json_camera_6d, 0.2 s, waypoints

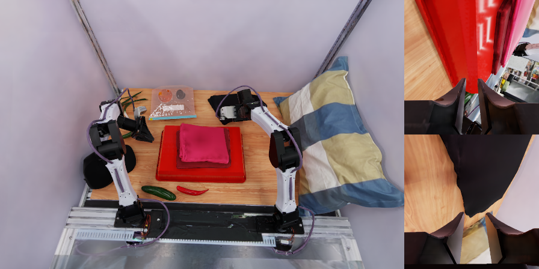R 234 -117 1140, -5 -3 100, -10 -99 -3, 33. L -247 19 1032, 83 29 47, 55 -38 -74, 19. Camera 995, 1 -53 -85
{"right": {"position": [0.234, -0.117, 1.140], "rotation": [-0.994, 0.100, -0.044, -0.099, -0.995, -0.030], "gripper": 0.033}, "left": {"position": [-0.247, 0.019, 1.032], "rotation": [0.040, -0.878, 0.477, 0.553, -0.378, -0.743], "gripper": 0.019}}

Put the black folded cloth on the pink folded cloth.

{"right": {"position": [0.237, -0.104, 1.184], "rotation": [-0.988, 0.128, -0.083, -0.132, -0.990, 0.042], "gripper": 0.033}, "left": {"position": [-0.248, 0.019, 1.031], "rotation": [0.041, -0.879, 0.475, 0.550, -0.377, -0.745], "gripper": 0.019}}
